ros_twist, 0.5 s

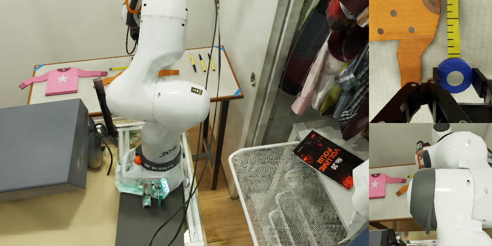R 631 38 20, 0 0 -100, 99 12 0, 48. Camera -564 -47 932, 65 -2 -76, -3 -100 0

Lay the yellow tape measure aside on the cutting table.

twist: {linear: {x: 0.083, y: 0.004, z: -0.025}, angular: {x: -0.02, y: 0.01, z: -0.03}}
gripper: {position: 0.008}
